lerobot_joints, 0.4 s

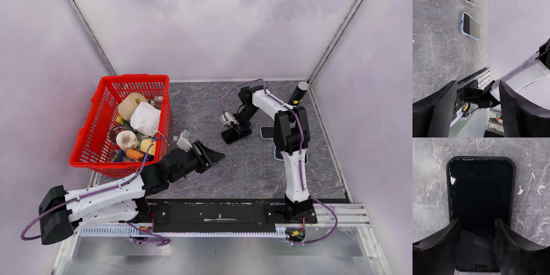R joints 18 133 109 -72 -32 -101, 388 -109 29, -26 48 -84, 88 47 -1, 40. L joints -61 57 31 7 -10 -77, 171 -6 204, 61 -73 -31, -1 -40 92, 48. Camera -109 17 851, 49 3 -87, 1 -100 -3
{"right_j1.pos": 18.0, "right_j2.pos": 133.4, "right_j3.pos": 109.1, "right_j4.pos": -72.4, "right_j5.pos": -32.0, "right_j6.pos": -101.0, "right_grip.pos": 48, "left_j1.pos": -60.9, "left_j2.pos": 56.6, "left_j3.pos": 31.2, "left_j4.pos": 7.1, "left_j5.pos": -10.5, "left_j6.pos": -77.4, "left_grip.pos": 57}

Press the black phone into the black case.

{"right_j1.pos": 18.1, "right_j2.pos": 126.8, "right_j3.pos": 117.6, "right_j4.pos": -82.5, "right_j5.pos": -31.7, "right_j6.pos": -100.7, "right_grip.pos": 100, "left_j1.pos": -60.9, "left_j2.pos": 56.6, "left_j3.pos": 31.2, "left_j4.pos": 7.1, "left_j5.pos": -10.5, "left_j6.pos": -77.4, "left_grip.pos": 57}
